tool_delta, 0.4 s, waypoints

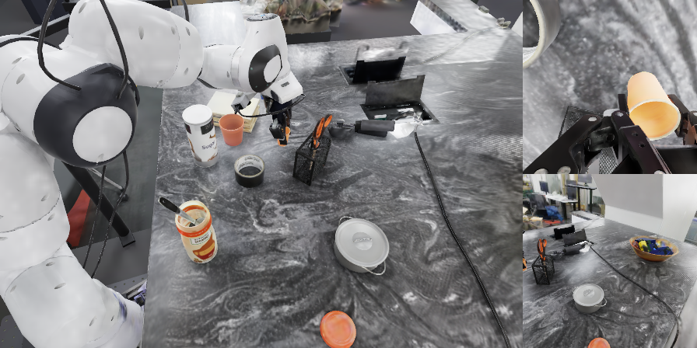R 70 631 653, 20 98 -7, 30 0 95, 40. Camera 697, 0 78 63, 100 0 0

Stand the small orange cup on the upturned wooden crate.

R564546435488500447501
